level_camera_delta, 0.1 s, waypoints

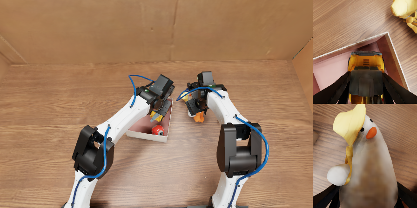R 188 837 399, -4 97 23, 91 -6 42, 63. L 22 806 389, 20 92 33, 86 0 -50, 42. Camera 903, 0 90 44, 100 0 0

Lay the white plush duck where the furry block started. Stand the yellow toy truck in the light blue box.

R500516498498502499494 L498530500496499502495
